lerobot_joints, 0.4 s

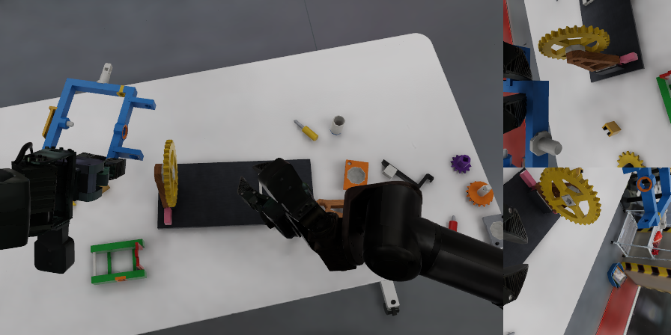R joints -39 -56 48 -132 -83 46 -43, 478 -86 210, 72 35 -60, 51 -85 11, 25. L joints -113 55 -110 -109 -47 -39 -41, 528 154 270, 51 -21 -84, 34 94 -3, 14. Camera 149 -28 1099, 36 -7 -93, -18 -98 0
{"right_j1.pos": -39.5, "right_j2.pos": -55.5, "right_j3.pos": 48.0, "right_j4.pos": -131.8, "right_j5.pos": -82.9, "right_j6.pos": 45.6, "right_j7.pos": -43.0, "right_grip.pos": 26, "left_j1.pos": -113.4, "left_j2.pos": 54.8, "left_j3.pos": -109.7, "left_j4.pos": -108.7, "left_j5.pos": -46.7, "left_j6.pos": -38.8, "left_j7.pos": -40.8, "left_grip.pos": 15}

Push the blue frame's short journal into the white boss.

{"right_j1.pos": -47.6, "right_j2.pos": -54.9, "right_j3.pos": 50.3, "right_j4.pos": -131.9, "right_j5.pos": -83.2, "right_j6.pos": 57.9, "right_j7.pos": -41.4, "right_grip.pos": 26, "left_j1.pos": -116.0, "left_j2.pos": 59.2, "left_j3.pos": -108.4, "left_j4.pos": -115.8, "left_j5.pos": -52.1, "left_j6.pos": -45.7, "left_j7.pos": -33.0, "left_grip.pos": 0}
